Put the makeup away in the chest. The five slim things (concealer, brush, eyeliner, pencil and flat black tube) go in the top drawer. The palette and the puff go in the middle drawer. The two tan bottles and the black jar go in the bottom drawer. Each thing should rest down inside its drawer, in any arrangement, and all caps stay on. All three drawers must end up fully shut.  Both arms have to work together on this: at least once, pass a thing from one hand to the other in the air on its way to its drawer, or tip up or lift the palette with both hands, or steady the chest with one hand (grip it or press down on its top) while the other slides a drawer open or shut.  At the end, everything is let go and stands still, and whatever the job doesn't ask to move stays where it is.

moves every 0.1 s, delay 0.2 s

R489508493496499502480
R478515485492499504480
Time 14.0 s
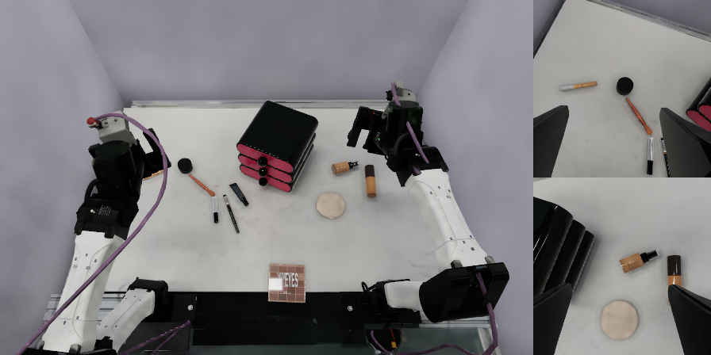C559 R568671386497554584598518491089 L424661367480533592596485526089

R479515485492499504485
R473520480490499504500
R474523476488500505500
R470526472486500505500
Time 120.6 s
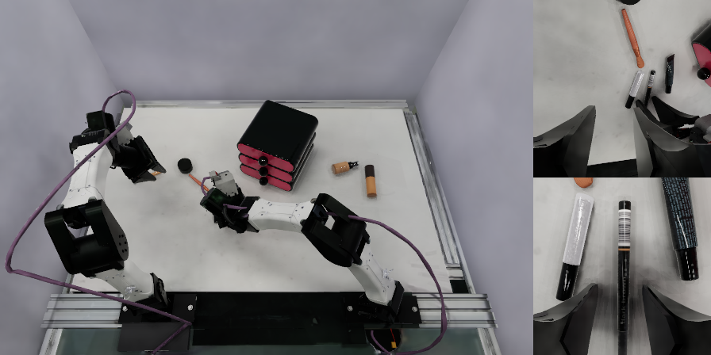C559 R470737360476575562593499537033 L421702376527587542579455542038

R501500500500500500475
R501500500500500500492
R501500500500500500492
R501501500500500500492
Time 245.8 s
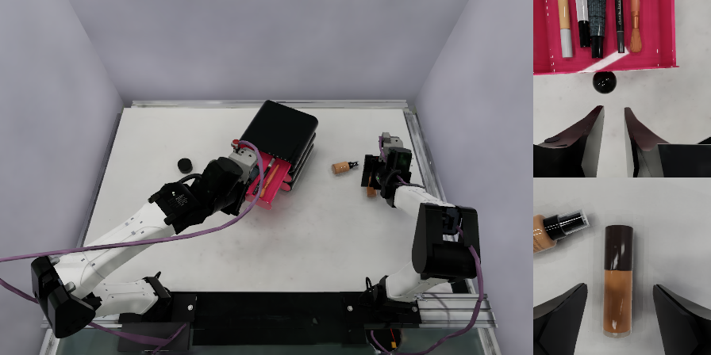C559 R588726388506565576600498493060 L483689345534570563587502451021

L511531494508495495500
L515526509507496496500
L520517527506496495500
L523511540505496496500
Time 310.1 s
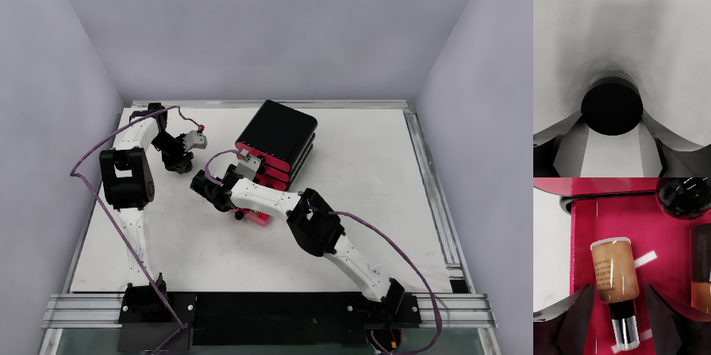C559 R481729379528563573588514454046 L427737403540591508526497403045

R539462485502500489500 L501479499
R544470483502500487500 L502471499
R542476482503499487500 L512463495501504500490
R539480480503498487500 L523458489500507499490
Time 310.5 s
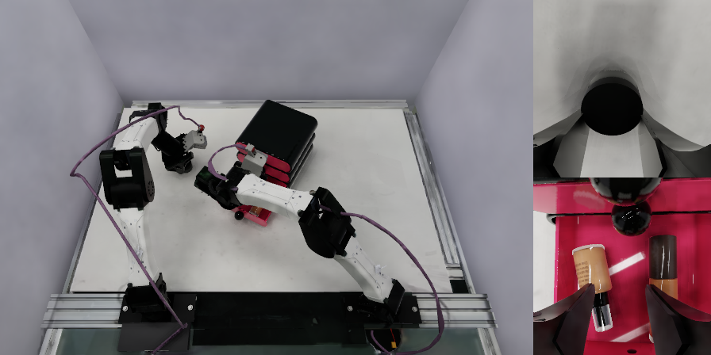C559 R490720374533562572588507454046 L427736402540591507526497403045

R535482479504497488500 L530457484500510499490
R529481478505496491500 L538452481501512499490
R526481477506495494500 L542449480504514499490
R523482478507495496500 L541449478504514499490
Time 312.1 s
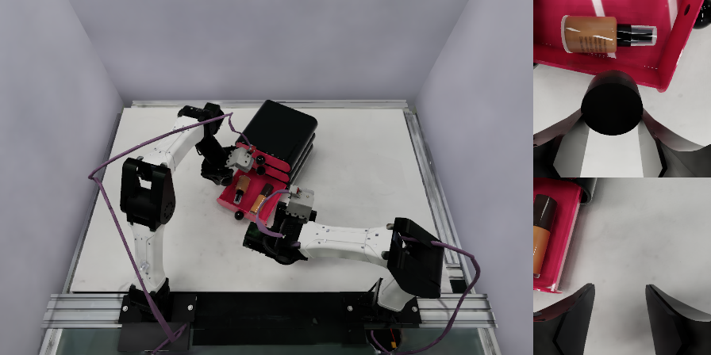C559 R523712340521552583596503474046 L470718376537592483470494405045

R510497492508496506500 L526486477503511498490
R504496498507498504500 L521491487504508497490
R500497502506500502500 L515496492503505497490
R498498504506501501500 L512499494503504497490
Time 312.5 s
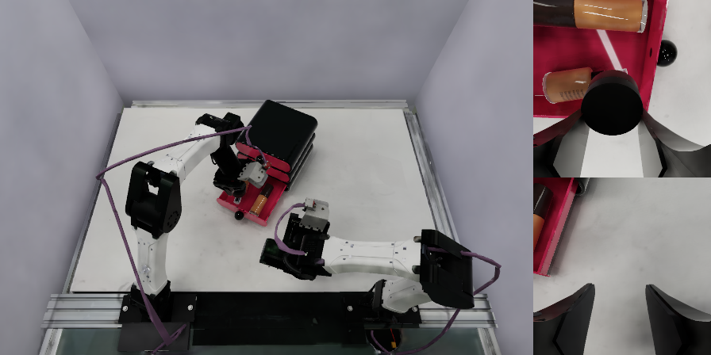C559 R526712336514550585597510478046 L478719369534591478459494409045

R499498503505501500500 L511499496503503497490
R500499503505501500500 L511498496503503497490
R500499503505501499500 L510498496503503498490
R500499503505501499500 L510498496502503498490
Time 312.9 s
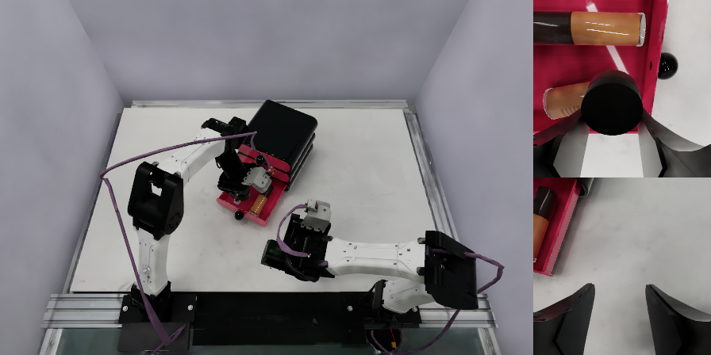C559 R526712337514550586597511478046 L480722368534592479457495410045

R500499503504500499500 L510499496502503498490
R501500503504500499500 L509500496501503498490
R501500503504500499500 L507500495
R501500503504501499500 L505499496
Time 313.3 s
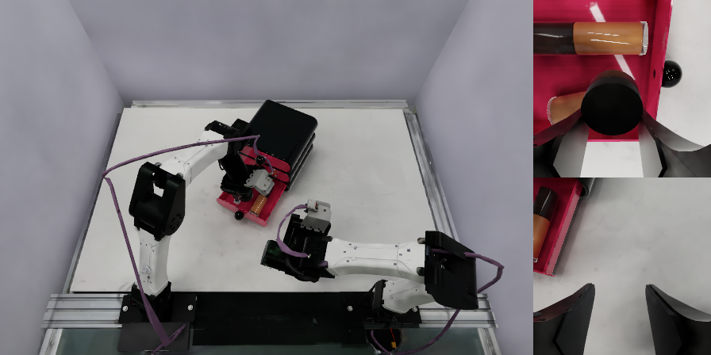C559 R525712337513549586597511478046 L482722368534592479455497411045

R501499503504501499500 L504499496
R501499503504501499500 L503498495
R501499503504501498500 L503498495
R501499503504501499500 L503498495
R501499503504501499500 L503499495
R501499503504500498500 L503498495
R501499503504500498500 L503498495
R501499503504501498500 L503498495
R501499503504501499500 L503499495
R501499503504501499500 L503498495
R501499503504500498500 L503499495
R501499503504500498500 L502498496
R501499503504500498500 L502498496
R501499503504501499500 L502498496
R501499503504501499500 L503498496
R501500503504500499500 L502498496
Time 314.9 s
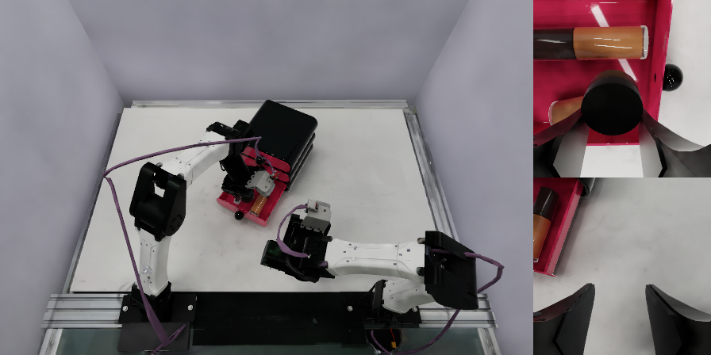C559 R525712337513549586597512478046 L482723368534592479454497411045

R501500502503500499500 L502498496
R501501502503500499500 L503498496
R501500502 L503498496
R501500502 L503497496
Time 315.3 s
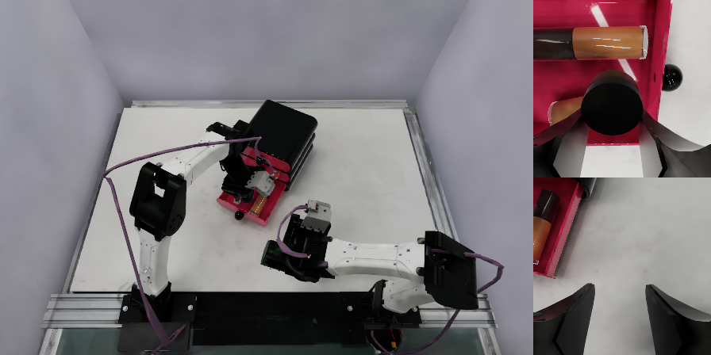C559 R525712337513548587597512478046 L482723367534592479454497411045

R501500502503500498500 L503497497
R501500502503500498500 L502498496
R502500502502500498500 L503497497
R501500502 L503497497
R501500502 L505500496
L507502497
R501500501 L508504496
R501500502 L509506496
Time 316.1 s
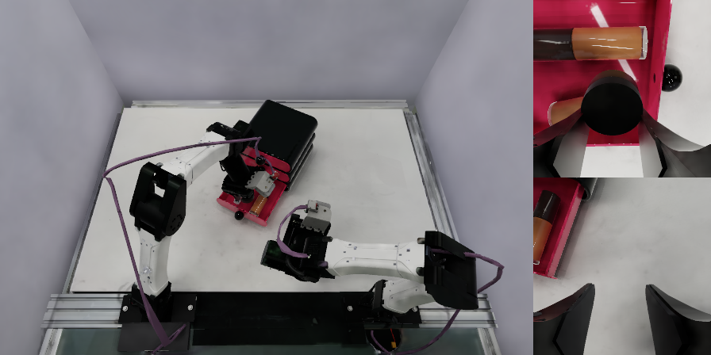C559 R525712337513548587597512478046 L483723367534592479453497412045

R501500502 L508508496498500500490
R501500502 L508509496
L507510496
R501500501 L507508497
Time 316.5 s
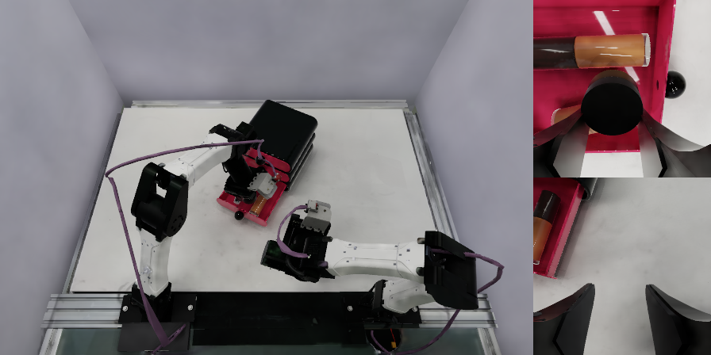C559 R525712337513548587597512478046 L485725367534592478452497412045

L506508496
L504510496498498500490
L502510496497498501490
L502511496497498501490
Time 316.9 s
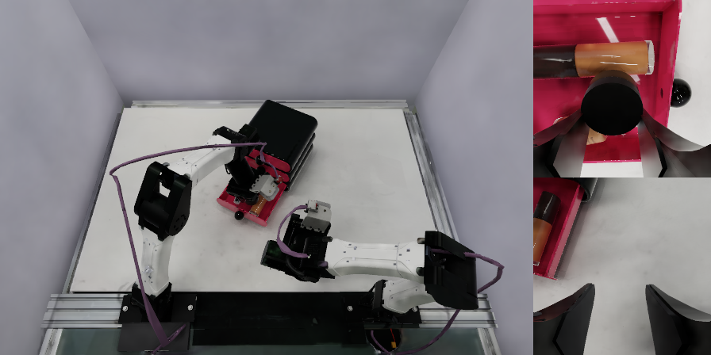C559 R526711337514547587597512478046 L486727367534592479451498413045

L500500500500500500490
hold
hold
hold
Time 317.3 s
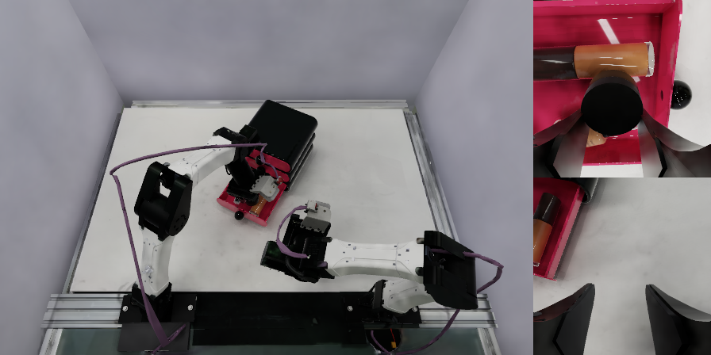C559 R525712337514546588597511479046 L486727367534592479451498413045

L501503499
L500507499
L500509499499499500490
L500512498
L500512498
L500514497498499501490
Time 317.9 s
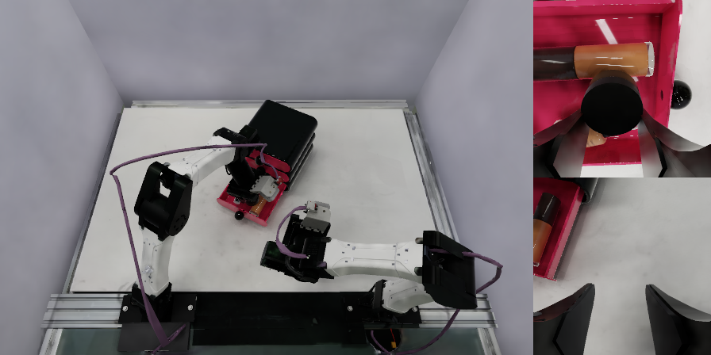C559 R526712337514546588597511479046 L486728367534591479451498413045

L499515497497498501490
L499516497497498501490
L499519497497498501490
L500500500500500500490
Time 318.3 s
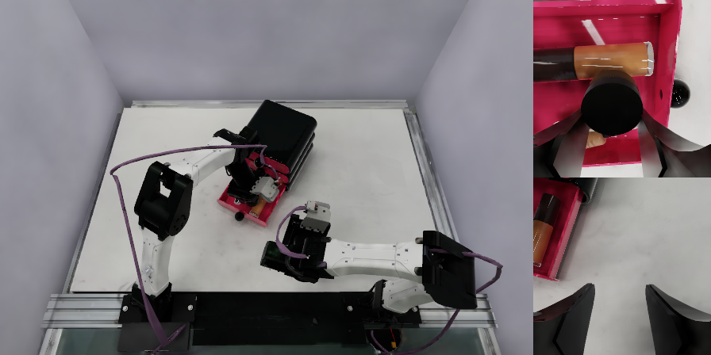C559 R526712337514546588597511479046 L486728367535591479451498413045

hold
L499499500
hold
L499498500
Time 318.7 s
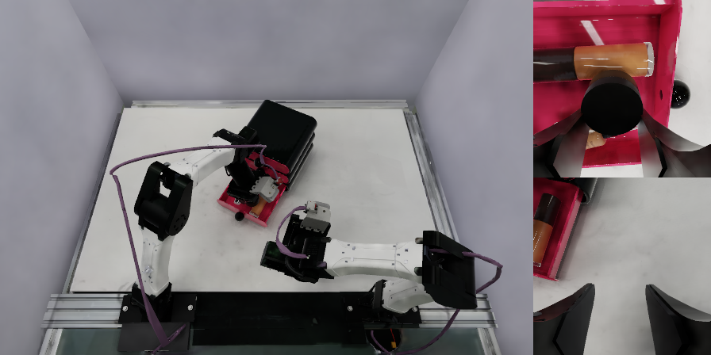C559 R526712337514546588597511479046 L486728367535591479451498413045

L498497500
L498496500
L498495501
L499494501
L499493501
L499492500
L499492501
L497492501500499501490
L495492501
L493494501
L490495501
L487496502
L488496501
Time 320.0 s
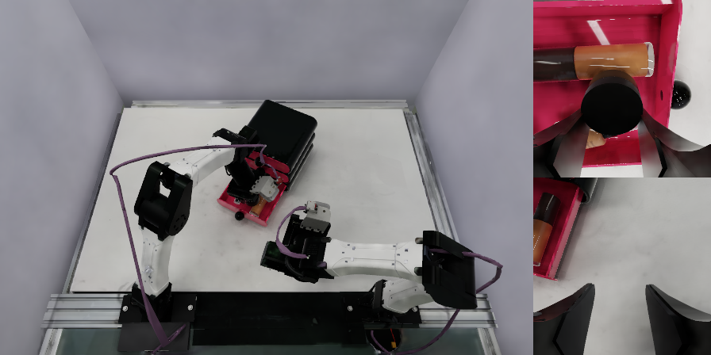C559 R526712337514546588597511479046 L486728367535591479451499413045

L489497501
L490497500
L491497500
L491497500
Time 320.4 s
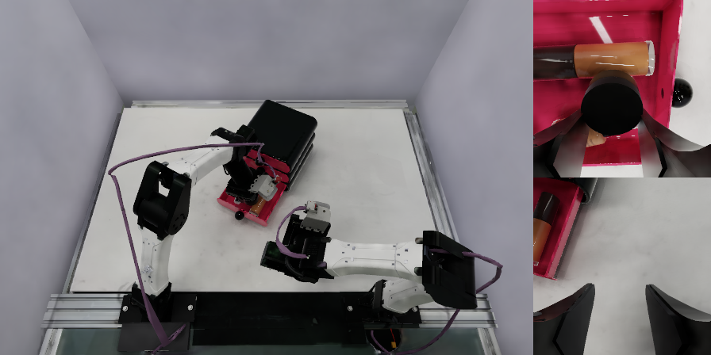C559 R526712337514546588597511479046 L485728368537591478451499413045

L491497500500498503490
L491497500500498503490
L490497499500498503490
L491497500500498503490
L491497500500498503490
L491497499500498503490
L490497500500498503490
L491497500500498502490
L491497500500498503490
L491497499500498503490
L491497499500498503490
L491497500500498503490
L491497500500498503490
L491497499500498503490
L491497500500498503490
L491497500500498503490
L491497499500498503490
L491497499500498503490
L491497500500498503490
L491497499500498503490
L492493500500498503490
L493489500500498503490
L495486500500498503490
L496482500500498503490
L493483500500498503490
L490484502
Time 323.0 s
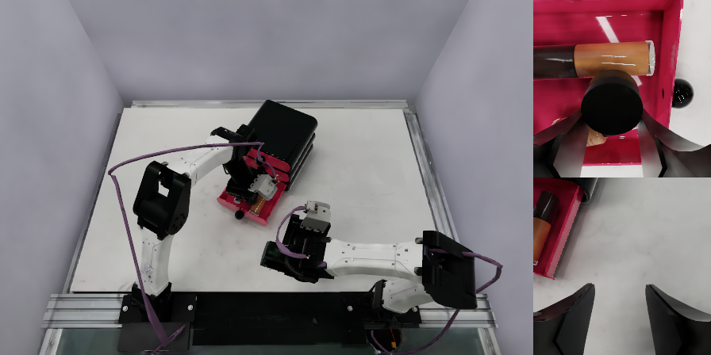C559 R526712337514546588597511479046 L485727368536591478451498413045

L490486503
L491490504
L491493505
L492494505
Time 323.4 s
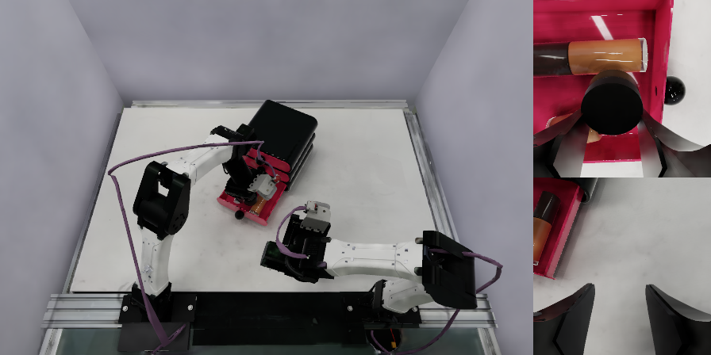C559 R526712337514546588597511479046 L484726367535591477451497413045

L493494505
L493494504
L493494504
L493494504
L493494504
L493494504
L494494504
L496494503
L498493501
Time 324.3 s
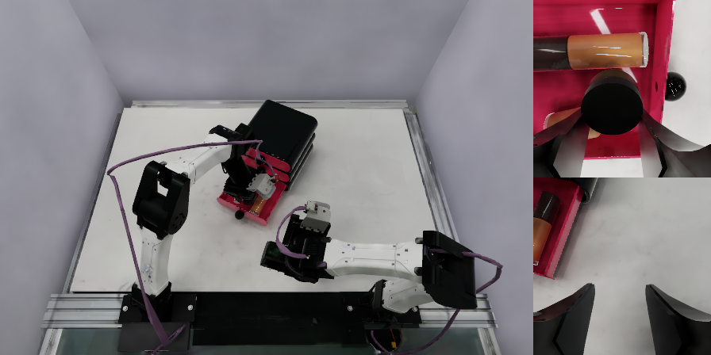C559 R526712337514546588597511479046 L483726368534591478453497412045

L500493500
L500493500
L500493500
L500493500
L500493500
L500493500
L500494500
L500496499
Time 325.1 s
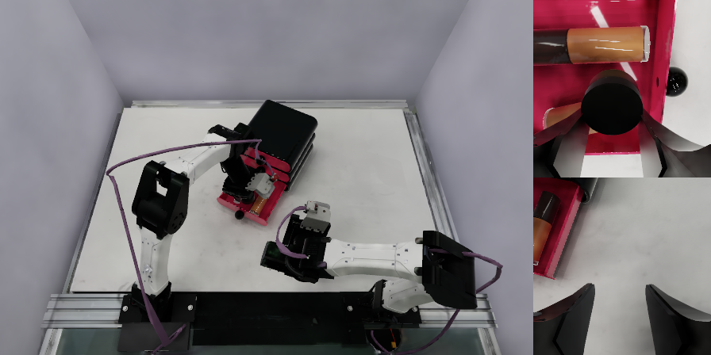C559 R526712337514546588597511479046 L482726368534591479453498412045

hold
hold
hold
hold
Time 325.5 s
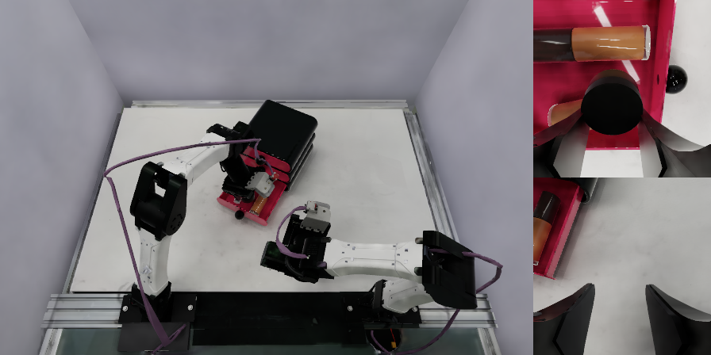C559 R526712337514546588597511479046 L482725368535592480453498412045

L499504499
L498506500
L497509501
L496510501
L496512501
L497514502499501500490
L498515503
L499515503
L499518503
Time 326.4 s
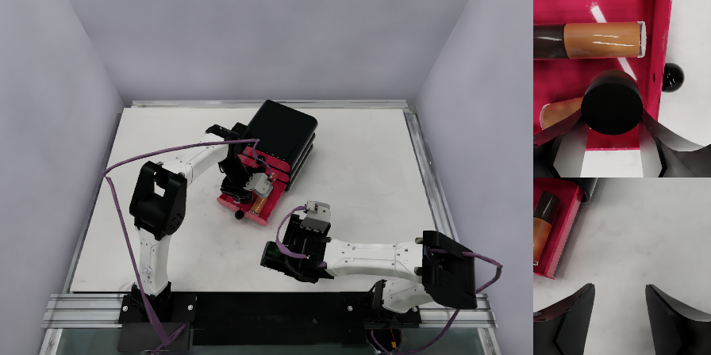C559 R526712337514546588597511479046 L481726368534591479453497412045

L499520502
L499520503
L497520504
L496519505
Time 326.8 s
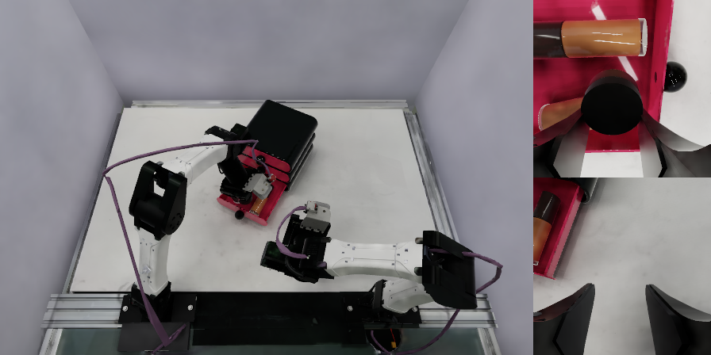C559 R526712337514546588597511479046 L480728368535591479453498412045

L495520505
L497522503
L500524501
L500500500500500500490
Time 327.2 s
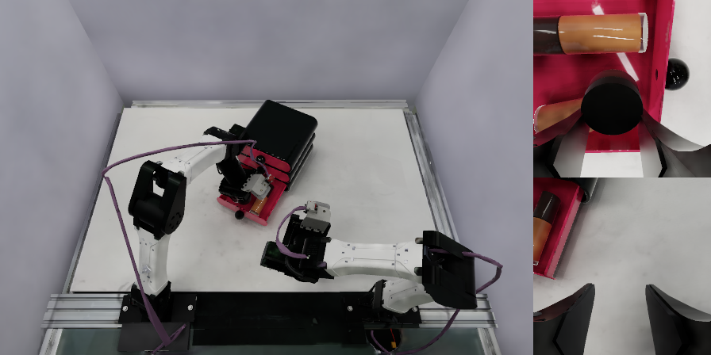C559 R526712337514546588597511479046 L480728369535591480453499412045

L500500500
hold
hold
hold
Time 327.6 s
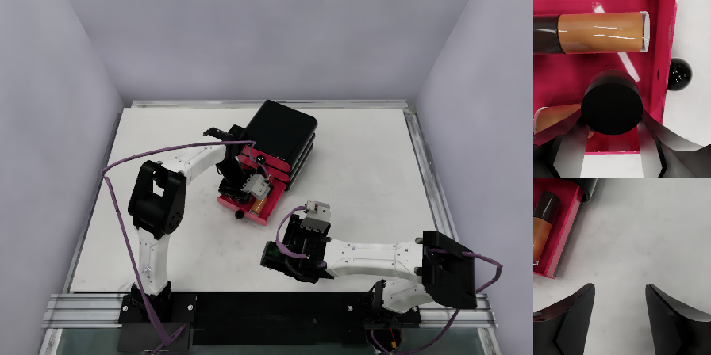C559 R526712337514546588597511479046 L479729369535591480452499412045

L502498500
L503497499498500500490
L506497498
L508497499
L509502500
L508506500
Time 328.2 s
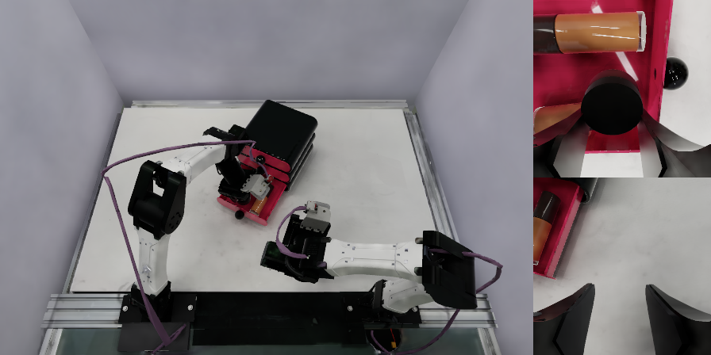C559 R526712337514546588597511479046 L479728369535591479452498412045

L507510500
L507510500
L507513500
L506516499
L506519498498499500490
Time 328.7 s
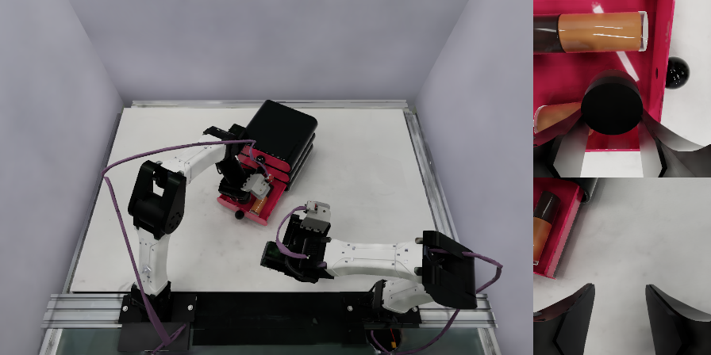C559 R526712337514546588597511479046 L479728369535591480453499412045

L505521496497499501490
L505522496497500501490
L504524496497500501490
L504524496496500501490
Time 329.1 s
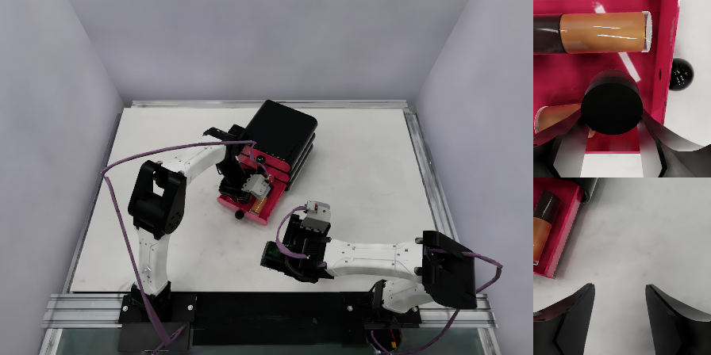C559 R526712337514546588597511479046 L480729369535591480453499412045

L504526496496500501490
L503527496496500501490
L504526495496500501490
L504524496497500501490
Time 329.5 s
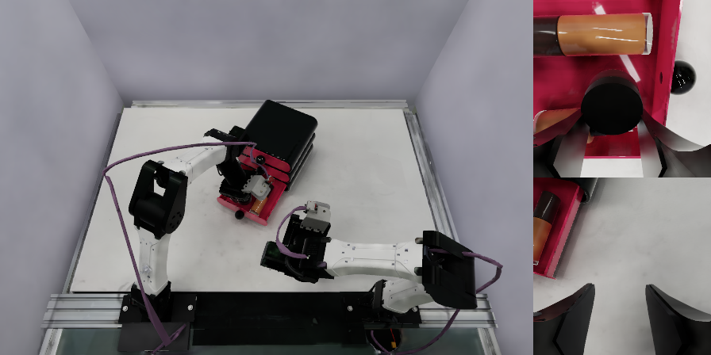C559 R526712337514546588597511479046 L480731369535591480453499412045

L504522497
L504520497
L504519497498500500490
L504519496
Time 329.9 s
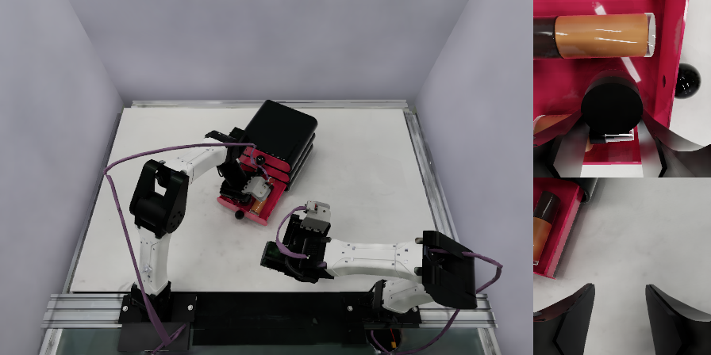C559 R526712337514546588597511479046 L480732369535591480453500412045

L504519496
L504517496
L504516496
L504516496497500501490
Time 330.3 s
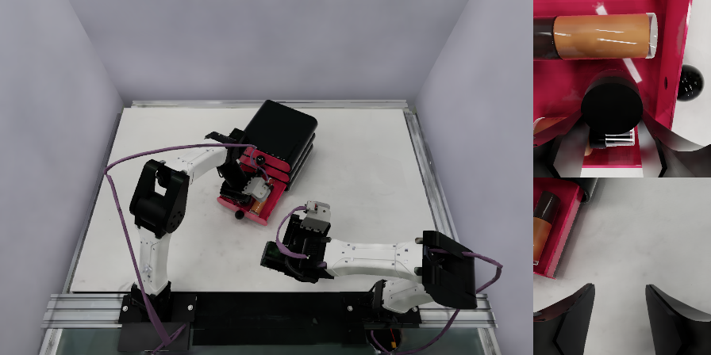C559 R526712337514546588597511479046 L480733369536591481453500412045

L504516496497500501490
L504515496497500501490
L504515496497500501490
L504515496497500501490
L504515496497500501490
L504515496
L503515497
L502511498
L501508498
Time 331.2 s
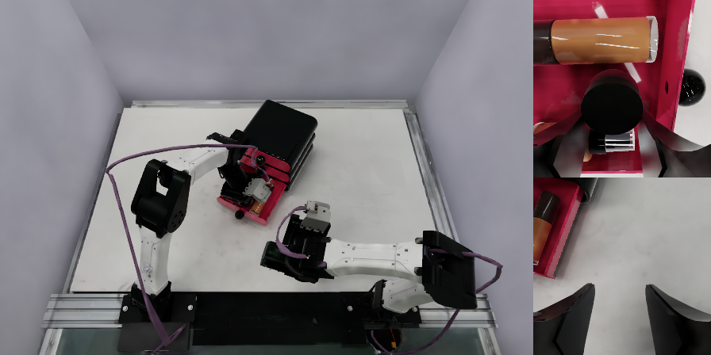C559 R526712337514546588597511479046 L481735369535591480452499412045

L500500500500500500490
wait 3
R500500501500500500468 L501500501500500500514
R500500501500500500468 L501500501500500500508
R500500500500500500478 L501500501500500500508
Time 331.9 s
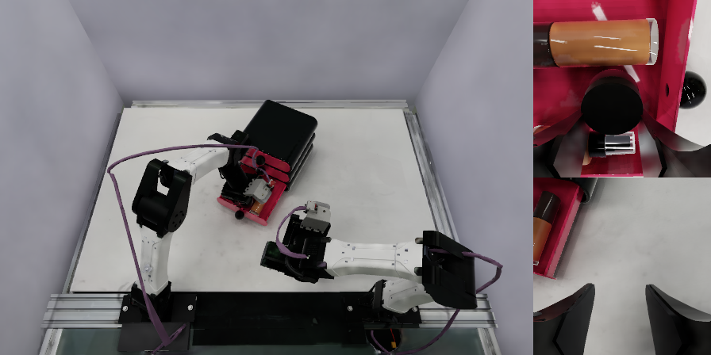C559 R526712337514546588597511479037 L481735369535591480452499412045

hold
hold
hold
hold
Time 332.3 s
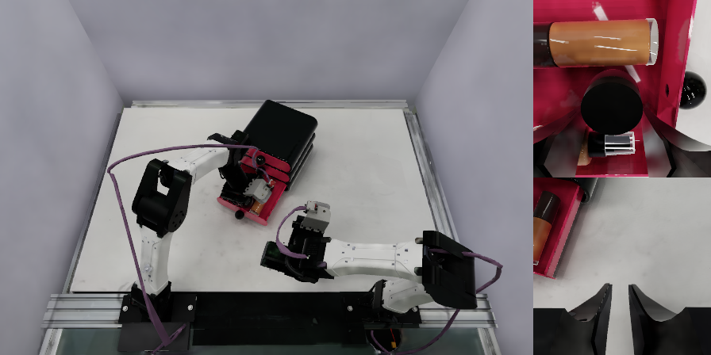C559 R526712337514546588597511479014 L481735369535591480452499412053

R486503502502497498500 L500488501
R471506503503493496500 L500476501
R470505503504494497500 L500476501
R460501506506492498500 L498468503503501499500
R454496508508492500500 L496463505505501498500
R447497509509491498500 L494455507507502497500
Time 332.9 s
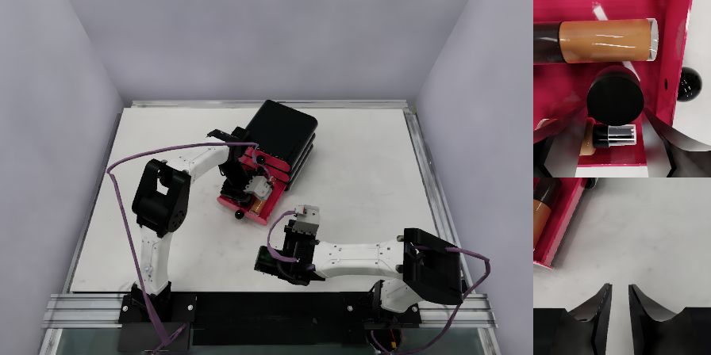C559 R519717337512546588599503485014 L481730370535591479452499412053

R457495508508493499500 L495458506507502497500
R458497509509493500500 L492455510510503496500
R457498510509494500500 L487456512511504496500
R449501511510493499500 L484454516512504496500
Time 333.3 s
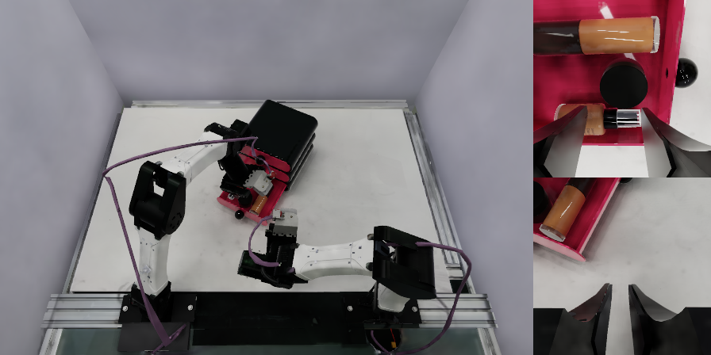C559 R508721338507542590600499493014 L482722372537591484451504413053

R457499509509495500500 L486460515511504497500
R458500509509495502500 L482461516511504497500
R458502511508496503500 L477463515510504498500
R453505512508496504500 L472462517510504499500
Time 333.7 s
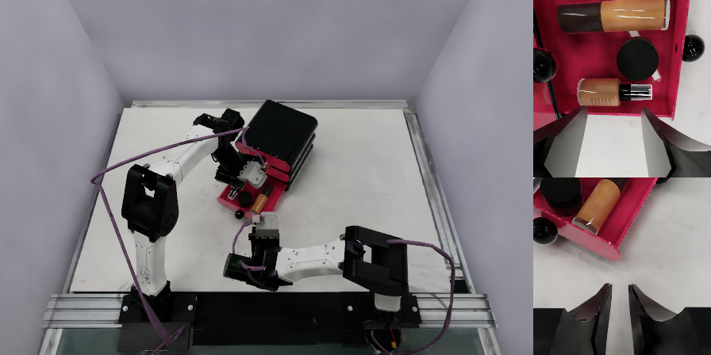C559 R499725339503538592600495499014 L479714376540591490450513415053

R463507516507497504500 L464475516504502501500
R476504519507497504500 L460489512497501503500
R485498520506499505500 L462502506493500504500
R494495524505500505500 L460518503486499506500
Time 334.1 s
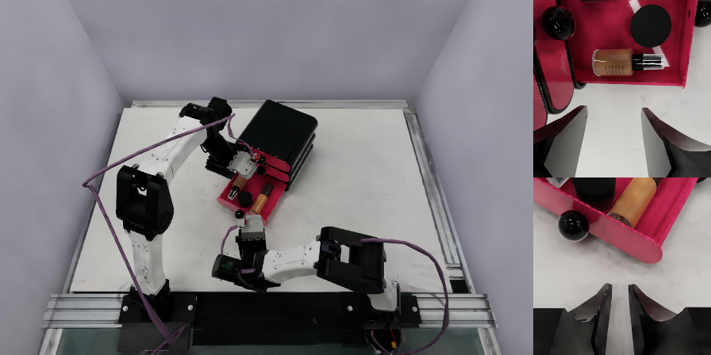C559 R488731341498535594600495504014 L470706383540591495450517415053

R502496527504501503500 L459528499482498506500
R504496524503501502500 L465522498484499505500
R505495526502500503500 L475512495489500503500
R504494527501499504500 L486502492494501502500
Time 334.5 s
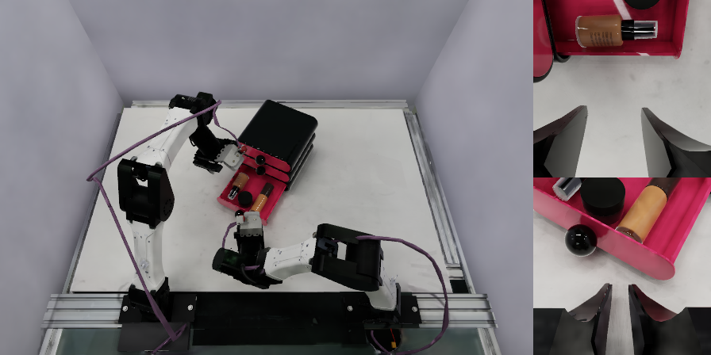C559 R490732347499532595600495503014 L460713386537592485453504412053

R508494532501499504500 L494495492497502501500
R509491537501499504500 L496495494
R510488540502499505500 L496495496
R510486543502498505500 L497496496
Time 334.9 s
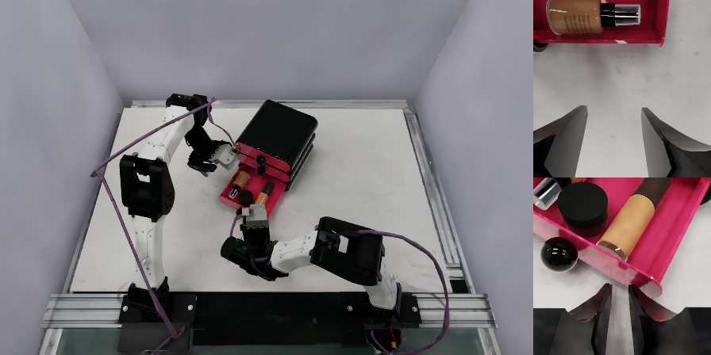C559 R495734354500533595600493502014 L458715385536591481453500412053

R510485544502498506500 L497496497
R510483545502497506500 L497496497
R503483533503497506500 L497496497
R502483530503496506500 L496497497
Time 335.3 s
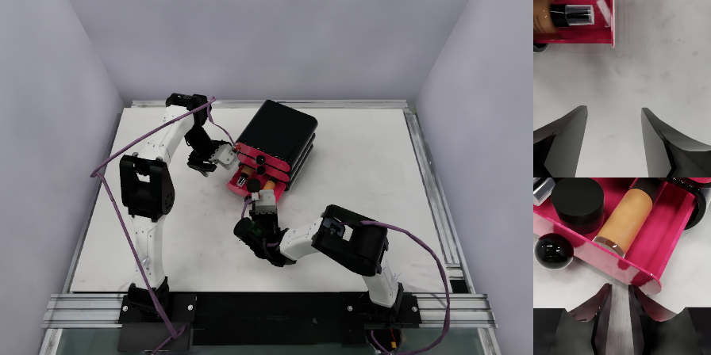C559 R501734366502534594600493500014 L458714385536591480453499412053

R500483528504496506500 L496497496
R501484528503496506500 L496497496
R501484525504497506500 L497497496
R501485523504498505500 L497497496
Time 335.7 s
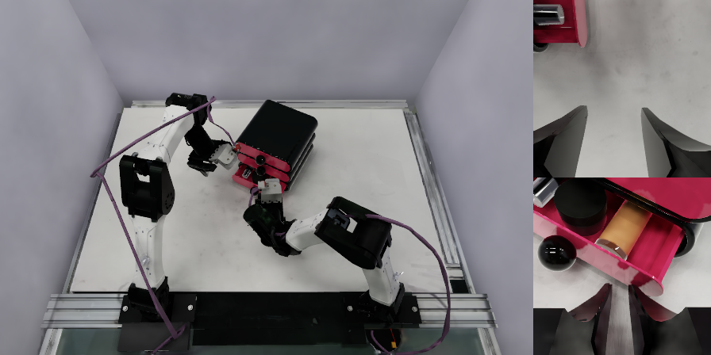C559 R505734373501534594600494502014 L458714385536591481453500412053

R499486519504498505500 L496497496
R499487518503498505500 L496497496
R500487519503498505500 L497497496
R500488519503498505500 L497497496
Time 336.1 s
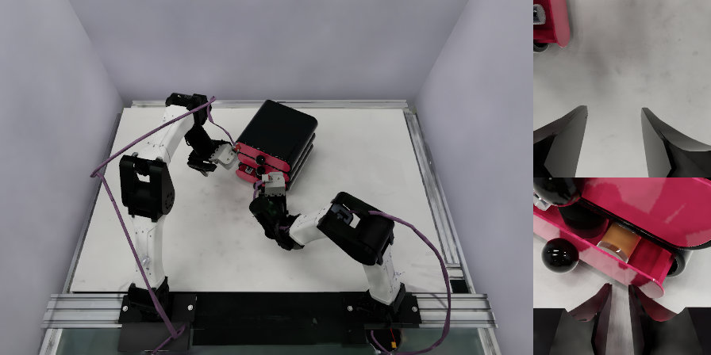C559 R506733377500534594600494502014 L458714385536591481453500412053

R500487518504499505500 L496497496
R499487518504499505500 L496497496
R499487517504499505500 L496497496
R497488516504499504500 L497497496
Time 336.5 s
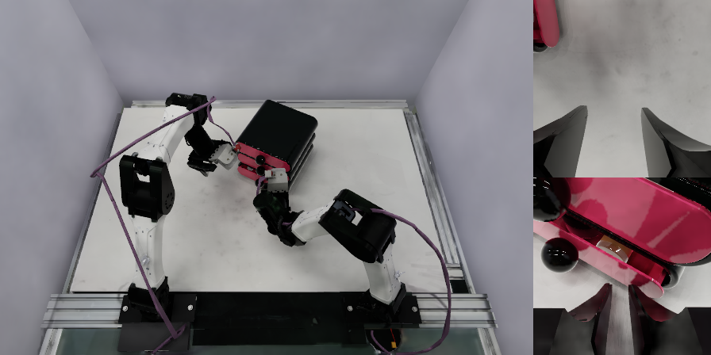C559 R508733379500535594600494503014 L458714385536591481453500412053

R496488514504499504500 L497497496
R495488512504499504500 L497497497
R494488511504499505500 L497497498
R494488511504499505500 L497497498
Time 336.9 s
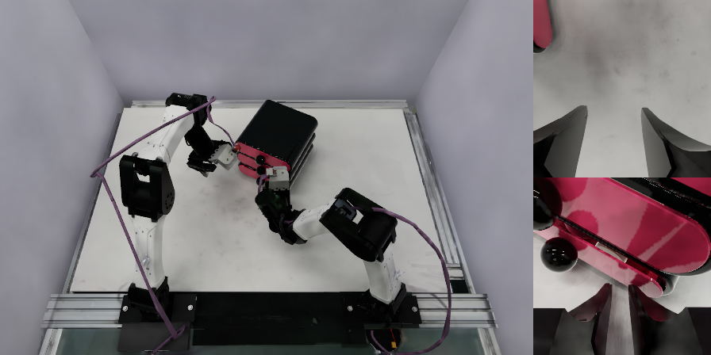C559 R508733380500535594600494503014 L458714384536591480453499412053

R494488511504499505500 L497497498
R494488511504499505500 L497498498
R494488511504499505500 L497498498
R494488511504499505500 L497498498
R495489511504499505500 L497498498
R495490509503500504500 L497498498
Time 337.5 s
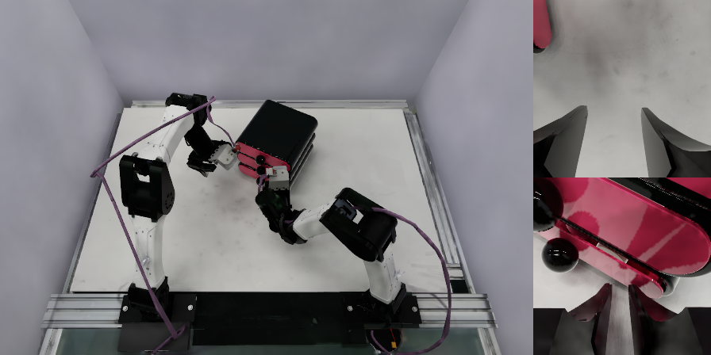C559 R508732381499534594600495503014 L458714384536591480453499412053

R495492506502500503500 L497498498
R497493505 L497498499
R498494504 L498498499
R498495504 L498498500
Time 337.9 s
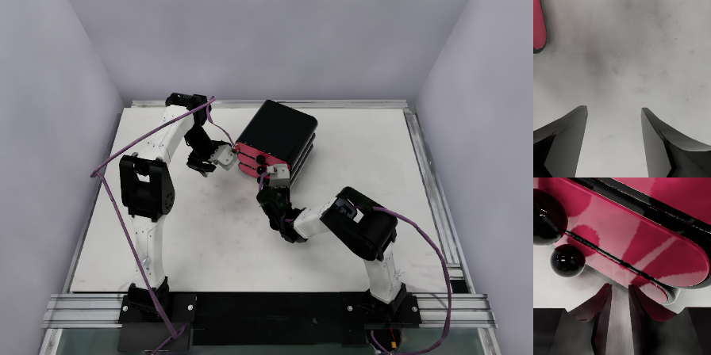C559 R507731382497533594600497504014 L457714384535591479452499412053

R498495504 L498498501
R498495504 L499498501
R498495504 L499498501
R498495504 L499498501
R499495503 L499498501
R500496503 L499498501
